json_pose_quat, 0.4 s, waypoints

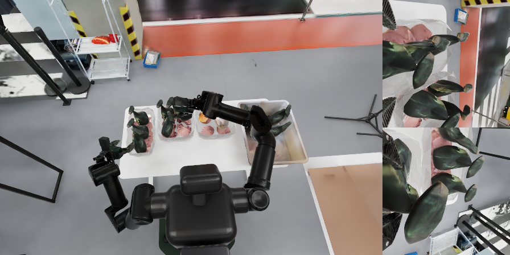R 594 114 323, 37 63 -68, 92 -11 39, 64. L 446 411 222, 80 -34 -49, -28 -94 20, 95. Camera -132 31 1374, 49 -2 -87, -5 -100 -1
{"right": {"position": [0.594, 0.114, 0.323], "rotation": [0.097, -0.638, -0.659, -0.387], "gripper": 0.064}, "left": {"position": [0.446, 0.411, 0.222], "rotation": [0.159, 0.861, -0.073, 0.477], "gripper": 0.095}}

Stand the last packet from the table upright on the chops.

{"right": {"position": [0.587, 0.110, 0.243], "rotation": [0.117, -0.689, -0.568, -0.434], "gripper": 0.024}, "left": {"rotation": [0.158, 0.861, -0.073, 0.477]}}
